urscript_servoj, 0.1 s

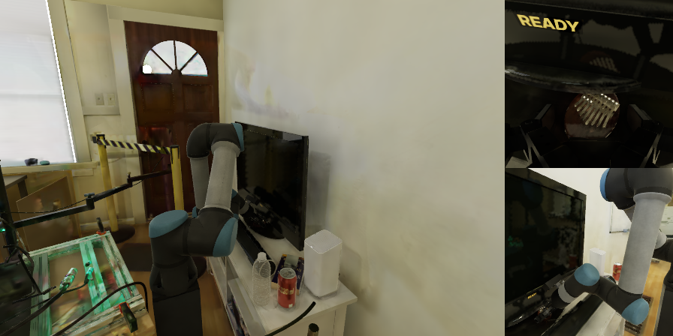R joints -298 -141 -119 19 58 44, 508 392 25, 66 11 -74, 16 -99 0, 84. Camera -44 -722 676, 40 88 -25, 91 -42 0
servoj([-5.1981, -2.4551, -2.0837, 0.3266, 1.0060, 0.7750])
rq_move(2)

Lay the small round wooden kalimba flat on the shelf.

servoj([-5.2018, -2.4555, -2.0820, 0.3259, 1.0065, 0.7740])
rq_move(1)
